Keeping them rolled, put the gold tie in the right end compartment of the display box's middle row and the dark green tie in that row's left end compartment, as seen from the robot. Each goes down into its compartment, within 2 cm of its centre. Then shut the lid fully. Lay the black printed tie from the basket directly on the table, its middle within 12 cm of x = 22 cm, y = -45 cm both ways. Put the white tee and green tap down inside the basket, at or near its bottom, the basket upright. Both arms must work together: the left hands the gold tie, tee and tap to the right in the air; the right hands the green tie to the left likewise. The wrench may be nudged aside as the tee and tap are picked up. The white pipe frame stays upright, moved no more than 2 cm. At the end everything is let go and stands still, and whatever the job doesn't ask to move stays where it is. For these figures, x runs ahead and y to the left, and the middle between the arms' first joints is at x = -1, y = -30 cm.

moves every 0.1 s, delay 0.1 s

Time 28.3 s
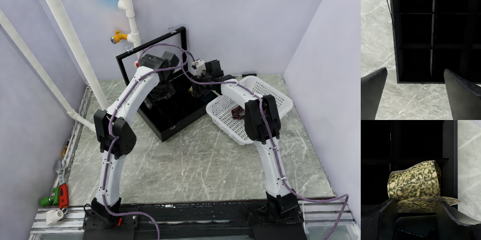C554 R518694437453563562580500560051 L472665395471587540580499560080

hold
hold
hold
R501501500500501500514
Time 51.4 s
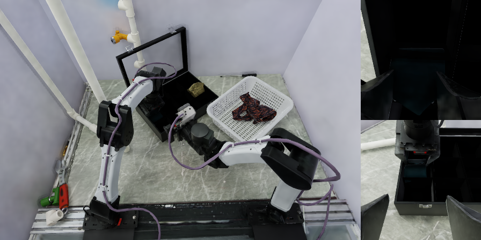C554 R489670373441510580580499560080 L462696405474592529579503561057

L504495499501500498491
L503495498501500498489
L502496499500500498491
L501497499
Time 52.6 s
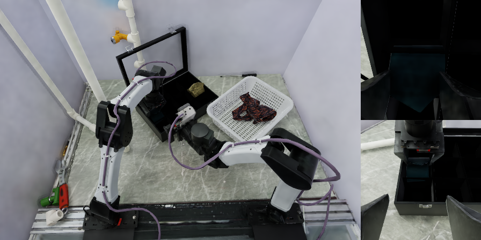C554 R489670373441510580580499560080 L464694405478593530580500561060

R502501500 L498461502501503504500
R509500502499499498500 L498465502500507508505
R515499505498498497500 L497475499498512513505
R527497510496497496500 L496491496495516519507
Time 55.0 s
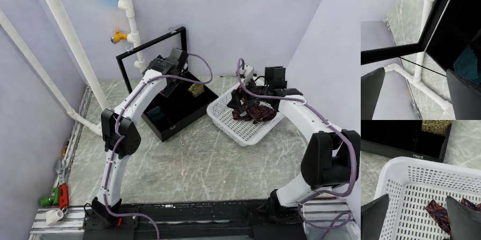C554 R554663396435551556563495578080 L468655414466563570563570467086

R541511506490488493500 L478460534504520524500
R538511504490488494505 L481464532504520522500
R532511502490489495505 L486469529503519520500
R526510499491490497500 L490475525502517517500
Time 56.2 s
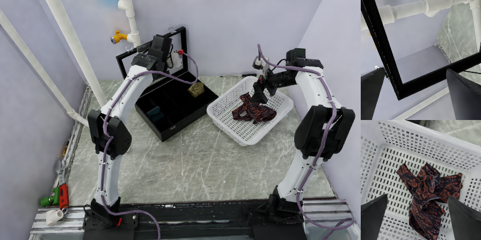C554 R577664403437567539550496586084 L459638427476553582518585450086

R510506501495496502500 L494481513506504504500
R507507500496497503500 L494482512506503503500
R504507498496497503500 L495485510506501502500
R502507497496498503500 L495486509506500501500
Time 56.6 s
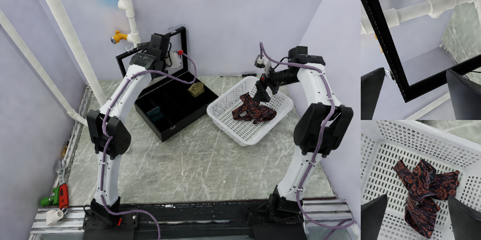C554 R579664404438568538548496587084 L459637429478552582512585449086

R500506498496498503500 L496487508506499500500
R501506499497498504500 L496487508506499500500
R501505500497498503500 L496487508506499500500
R501506499497499503500 L496488507505499500500
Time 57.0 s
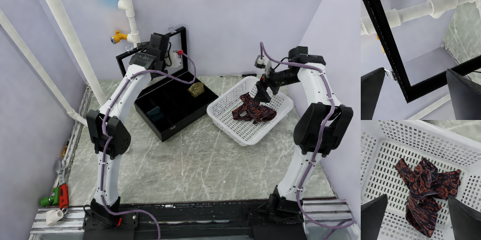C554 R579665404437569536548498588084 L459636429478551583512586450086

R500503499498499503500 L496492506504499500500
R499500498 L497497503
R498498499 L499503502
L500505500
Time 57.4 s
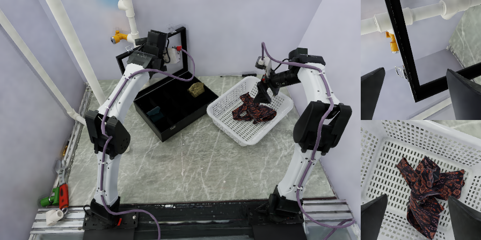C554 R580666403435568534547501588084 L458632431478547586513588455086

L500506499
L500506499
L500507499
L500507499
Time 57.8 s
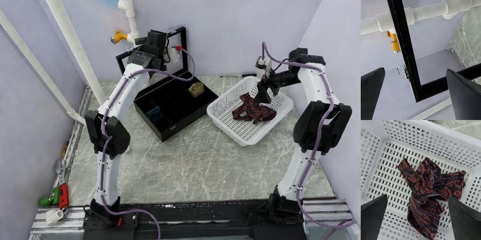C554 R579666403434568534547501589084 L458632431478546586513589455086

L501507499
L501506500
L501503500
L501503500
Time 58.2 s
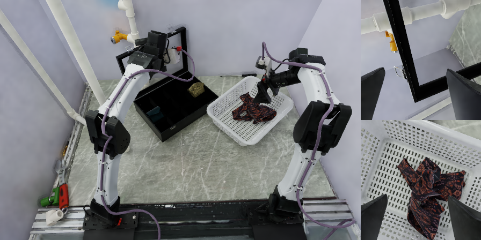C554 R579666403434567534547501589084 L458633431477547585512588455086

L501503500
L501503500
L501503500
L501503500
L501503500
L501502500
L501502500
L501502500
R500500500 L498508510
R500501500 L496514520
R501507502 L495519529
R502512503 L493523535
R502523506 L492523530
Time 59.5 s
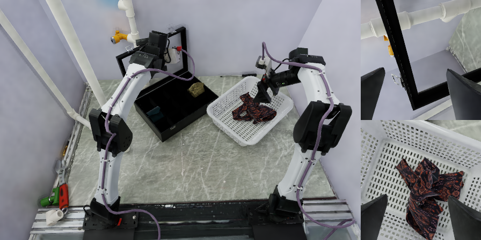C554 R579666404434567535547500589084 L457636435477547585513588455086

R502534506 L494518523
R503542507 L500511510
R503546509 L505508503501503499500
R503546509 L511508496
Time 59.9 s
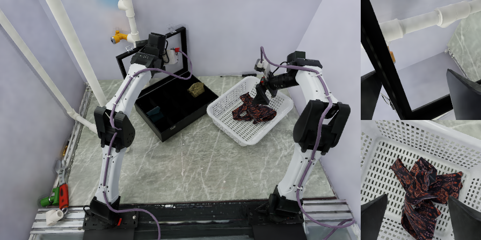C554 R580672406435567535547499589084 L455641440475547584512588454087

R503543508 L515506487
R503536505 L520504478498502499494
R502531503 L525504472497502499494
R502525501 L530505467496502499485
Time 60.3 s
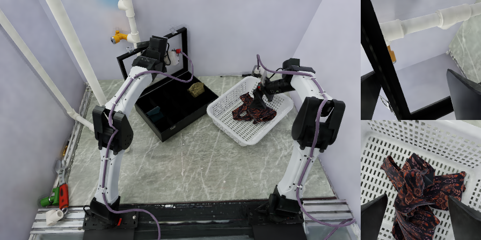C554 R580681408435567535547499589084 L457641438475544586512590457085

R502522499 L532507465496503499488
R501519499 L533511464496503498482
R501517497 L534516464496504498489
R501516496497500500500 L533521465496504498486
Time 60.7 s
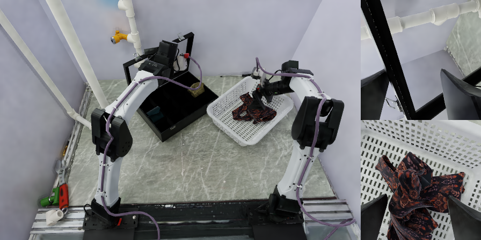C554 R580683409435567536547498588084 L466639428475544586511590458067

R501516495496500500500 L532526466496503498493
R501515495496500500500 L530529468497503498489
R501514495496500500500 L527531469497503498493
R501514496496500500483 L523523470501502498492
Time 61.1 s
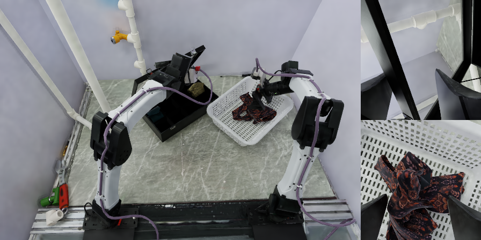C554 R580684409435567536547498588084 L476648417479549585507587452054

R501511496497500500483 L520506472507501496500
R501506498499500500468 L516494476513500493494
R501501499500500500480 L515488478515500492500
R501499499500500500465 L515490479516500492495
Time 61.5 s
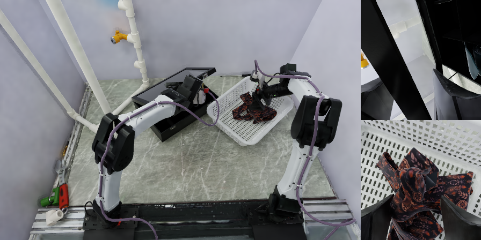C554 R580688408434567534546501589062 L484663406483554583501584446047

R501498500500500499470 L516494481516501493500
R501498500500500499460 L516501483515501494500
R501498500500500500460 L516503484515502494500
R501498500500500500460 L516501486516502494500
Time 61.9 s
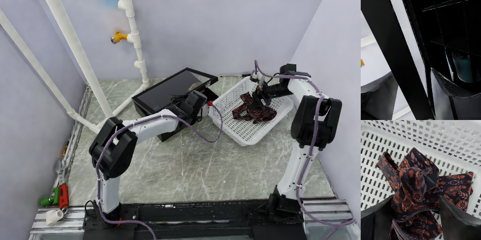C554 R580688408434567534546501589059 L489671399487549586500587450044

L516500487518503494500
R501496500 L514498490518502494500
R501493500 L513498493518502494500
R501485500 L511498498516501495500
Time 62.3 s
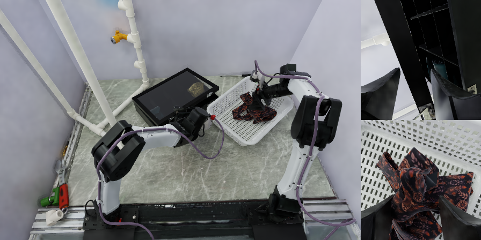C554 R580688408434567534546501589059 L493680392492543590498590457044

R501477500 L509502501514501495500
R501465501 L509504501511500496500
R500457502 L509504500510500497500
R499451499 L511497497508500496500
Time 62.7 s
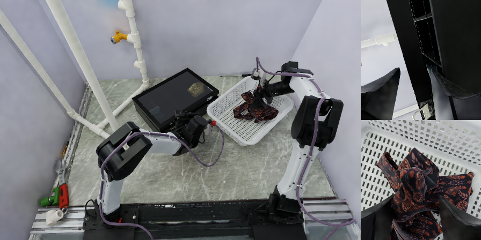C554 R581683408434568533546502589059 L494684391494536593498593464044

R499448494 L513493494507500496500
R498449490 L515492491506501496500
R498451489 L515492489505500497500
R498455489 L512493490505499497500
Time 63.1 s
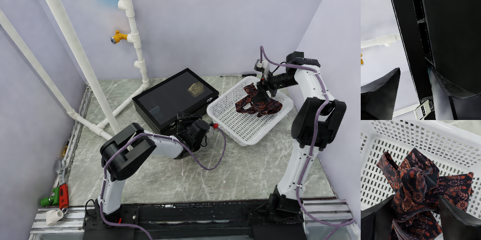C554 R581672408434568533547502588059 L497685389495533594499594467044

R497464491 L508493494504498497500
R498468491 L507494495504498497500
R498471492 L506494495503498497500
R498468494503500499490 L507495494503498497500
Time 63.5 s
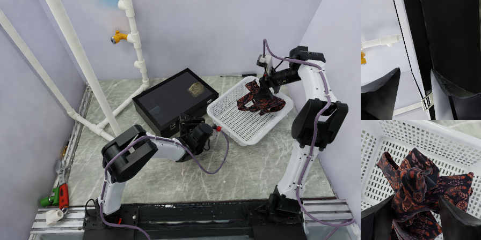C554 R581666405434568531547504588059 L500684386496532595498595468044

R498468496505500499490 L508495495502498497500
R498471496504500499490 L507495495502498497500
R498474495503500500490 L506496496502498498500
R498473496504500499490 L506496497502498498500
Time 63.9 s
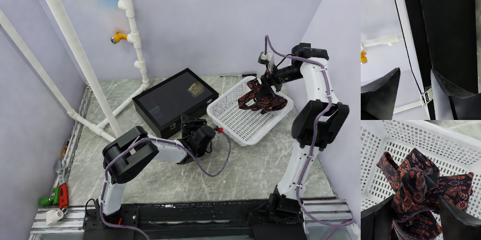C554 R581662404434569531547504588059 L501684384496531595499595469044

R498473497504500499490 L507496497
R498479497504500500490 L506496498
R498481498504500500490 L505497500
R498485499504500500490 L503498501
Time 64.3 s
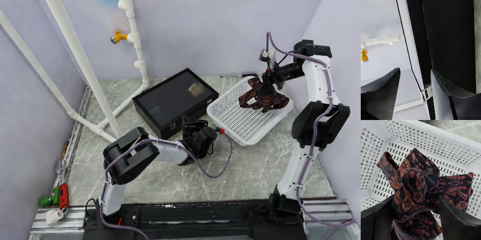C554 R581659404435569532547504588058 L502683382496530595500595470044

R498485499504500500490 L502498502
R498485499504500500490 L503498502
R498485499504500500490 L503498502
R498485499504500500490 L502499501
R498485499504500500490
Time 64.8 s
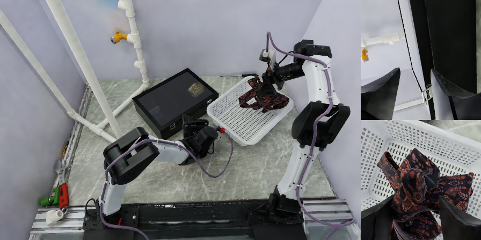C554 R581659403435569532547504588055 L503682383495529596501596471044

R498486500503500500466 L500503499
R498490500503500500467 L500503500
R498495501501500500467 L501501500
R498502500
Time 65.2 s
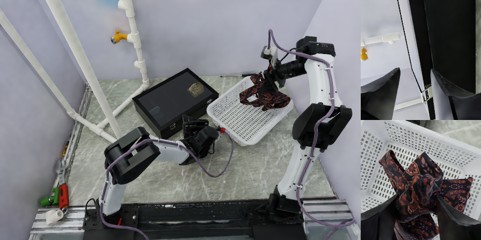C554 R581654403435568535547499588051 L503683383494529595501596471044

R499505500
R499505500
R499505500
R499505500
R499505500
R500505500
R500505500
R500505500
R500505500
R500505500
R500505500
R500504501
R500503501
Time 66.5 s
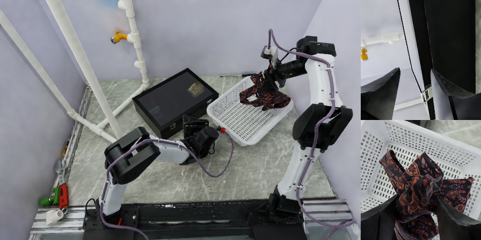C554 R581654403435568535547499588051 L503683383494529596501596471044

R500503501
R500503501
R491503490 L494491490
R483503478500502501490 L489483480
R476499468501503500490 L481478473499498497500
R471481467507503498490 L472474469499496493500
